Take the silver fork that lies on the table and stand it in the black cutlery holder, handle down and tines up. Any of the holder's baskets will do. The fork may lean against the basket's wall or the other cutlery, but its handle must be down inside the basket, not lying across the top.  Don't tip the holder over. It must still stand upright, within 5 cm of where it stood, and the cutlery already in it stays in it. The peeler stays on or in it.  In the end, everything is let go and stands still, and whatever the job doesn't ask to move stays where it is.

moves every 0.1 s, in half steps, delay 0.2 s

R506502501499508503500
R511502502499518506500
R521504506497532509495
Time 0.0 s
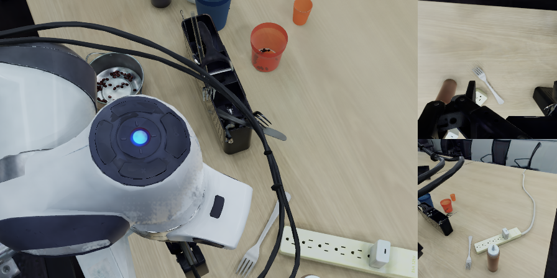C565 R489675301501600509455492589088e376573272

R531504511497544514495
R539506512498550516492
R544508512498554518500
R544512512499556520493
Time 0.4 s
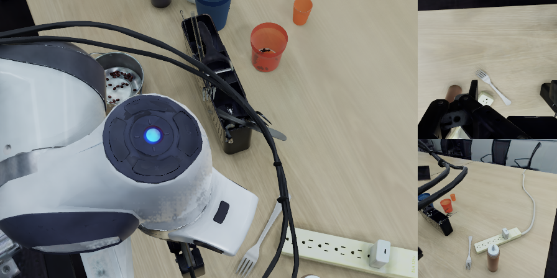C565 R490676301499600509468492594083e380572273

R541512511500556522500
R539514512503556522494
R538514511503556522500
R537518512504556521493
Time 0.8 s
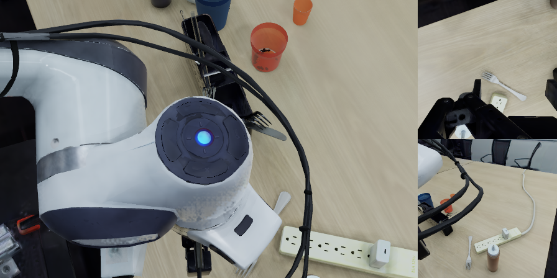C565 R495679303495599510495490599076e389570277

R537520512504554521500
R535522513507554522494
R535524513507556522500
R535528513508556519494
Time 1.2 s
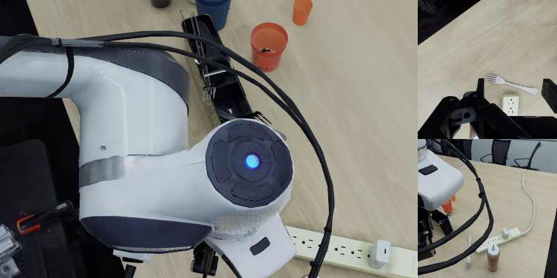C565 R500683304489598516526488596068e399569280

R537530512509556518500
R538534511511556517493
R540538509512556514500
R540544507512556514494
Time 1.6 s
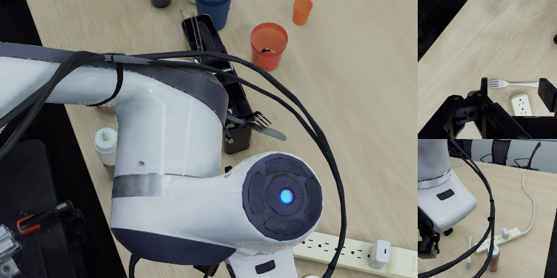C565 R503688306486596523549487586061e406570281

R540546507511556512500
R540550507512556511494
R539552508514558510500
R535554506514558510493
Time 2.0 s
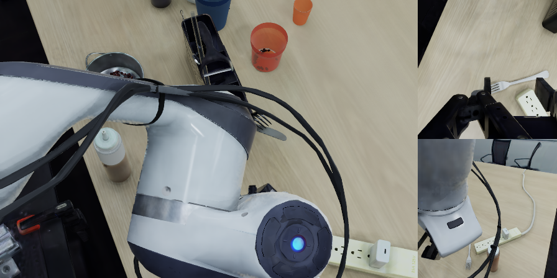C565 R507695308487594532571486569055e413571282

R531554503513558508500
R527554501514556507494
R524554503514556507500
R523552502515556504500
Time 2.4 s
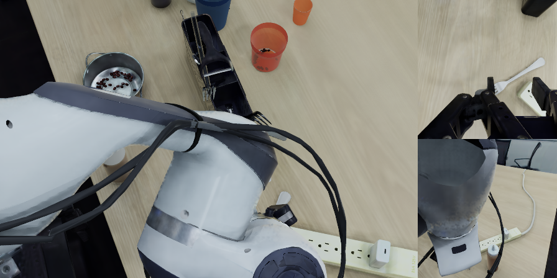C565 R512703309494591542587485546048e420572284

R522552500515556504500
R520552501515556504500
R517550503514554503500
R518550505514552500500
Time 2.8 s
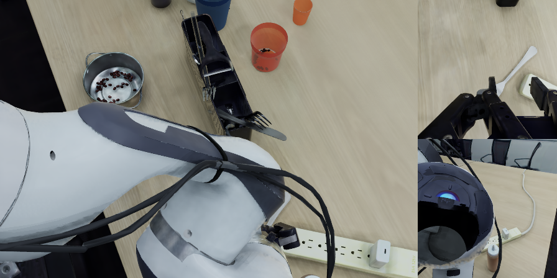C565 R515711310505587549597484518045e426574285

R515550504513552498500
R514550503515550497500
R513546501512546497500
R511536498508534497500
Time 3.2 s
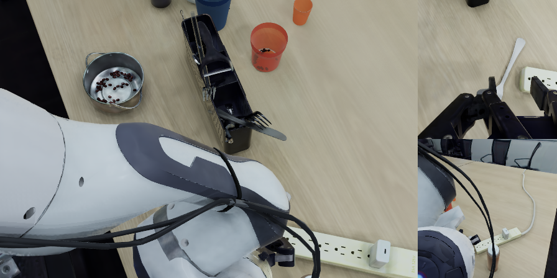C565 R518718311519582553598485488045e431576286

R509528496507530496500
R511522498507526496500
R511520498506526494500
R509520496504524495500
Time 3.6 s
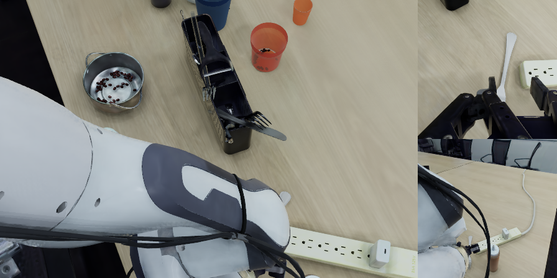C565 R519724311530579553594486469045e435578288

R508516497502518496500
R508514497502516496500
R509514499502518496500
R509512499502516496500
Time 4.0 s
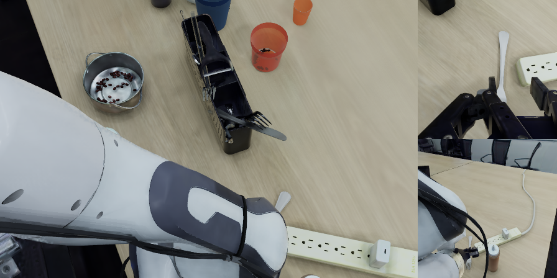C565 R519727311537577552589485457045e437580289

R506510498501510497500
R506506498
R506502498
R509500499
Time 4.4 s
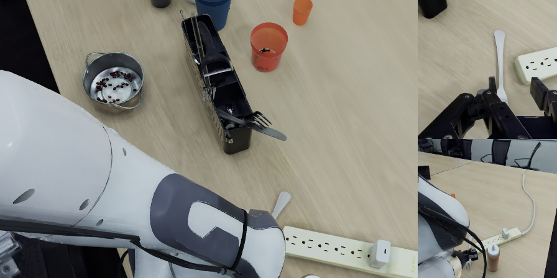C565 R520729311542576550586486451045e439580289

R509498499
R506500498
R506500498
R506500498
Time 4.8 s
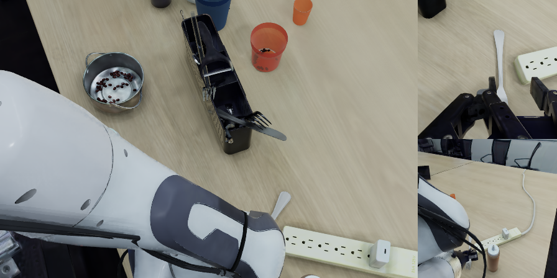C565 R520729311542576550586485450045e439580289

R503500498
hold
hold
hold
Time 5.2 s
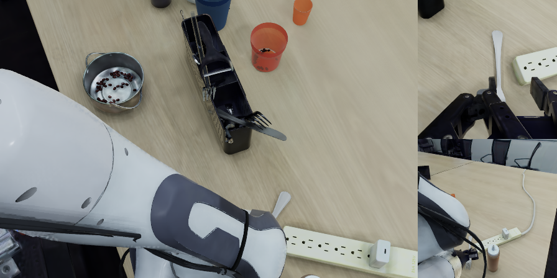C565 R521728311543576550585484450045e439580289

hold
hold
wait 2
R506526513500500500481
R512550521500500500481
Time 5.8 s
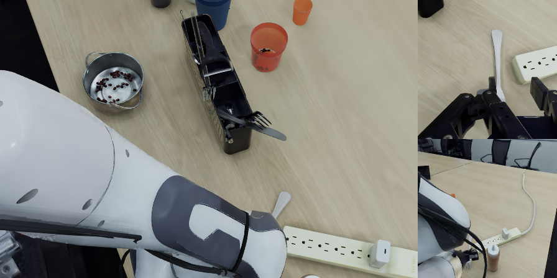C565 R521729311543576549585484450045e439581289

R513556523500500500484
R514564524501498502495
R514558524
R516550523
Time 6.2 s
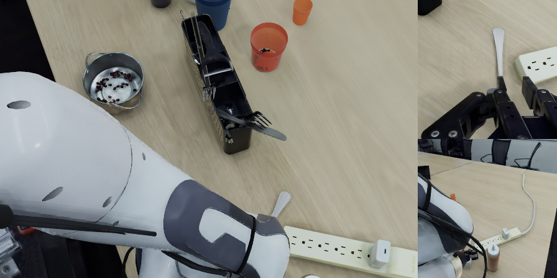C565 R521733313543576549585484450026e443583290

R514542524
R512532521
R509524521
R508520519
